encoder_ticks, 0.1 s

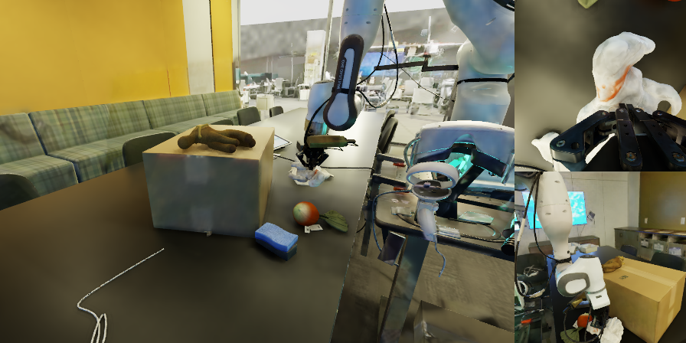R joints 13 33 -10 -144 4 182 52, 452 -8 120, 8 -8 -99, 78 63 1, 1. Camera 185 887 483, 46 -81 -37, -87 -50 0
2199,2426,1935,407,2091,4121,2640,1

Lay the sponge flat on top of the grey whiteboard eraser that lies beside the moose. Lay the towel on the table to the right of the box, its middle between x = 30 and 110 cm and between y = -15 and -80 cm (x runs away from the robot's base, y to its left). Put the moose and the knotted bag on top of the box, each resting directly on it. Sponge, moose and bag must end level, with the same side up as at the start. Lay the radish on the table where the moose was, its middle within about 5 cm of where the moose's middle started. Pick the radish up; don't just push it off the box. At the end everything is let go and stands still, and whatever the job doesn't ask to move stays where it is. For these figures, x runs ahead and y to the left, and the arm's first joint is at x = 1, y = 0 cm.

2275,2257,1854,392,2053,3956,2619,0
